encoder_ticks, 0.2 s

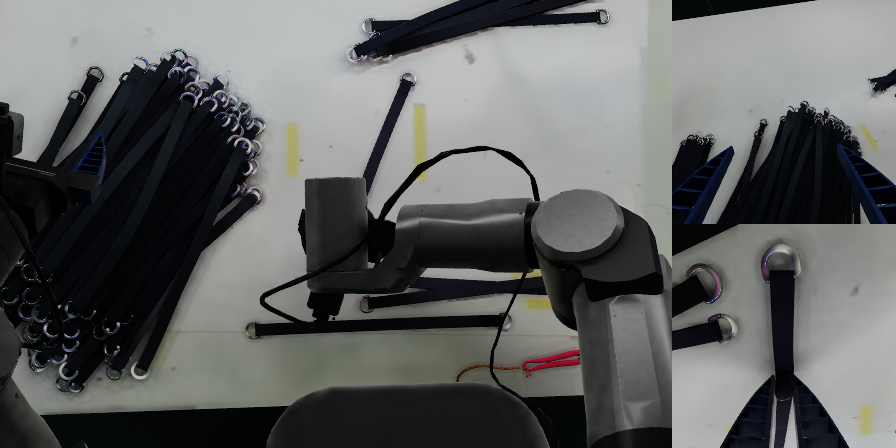R joints -71 -20 89 -81 128 -70 17, 349 -19 20, 17 -6 -98, 33 95 0, 16. L joints -6 14 33 -126 -137 -83 -63, 431 321 250, 78 -22 -59, -25 -97 2, 102. Camera 144 8 1172, 18 -1 -98, -4 -100 0
1242,1817,3064,1128,3507,1255,2237,16,1979,2211,2420,614,495,1102,1327,102

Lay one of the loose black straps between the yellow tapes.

1223,1836,3084,1136,3499,1288,2128,0,1979,2211,2420,614,495,1102,1327,102
